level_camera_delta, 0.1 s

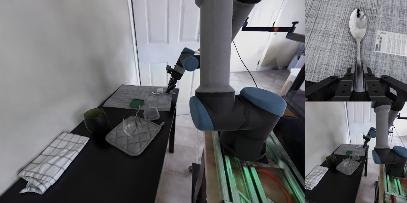R 92 437 823, -42 91 0, -1 0 100, 9. Camera 467, -3 54 84, 100 6 0

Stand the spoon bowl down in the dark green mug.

R499480499499500500491
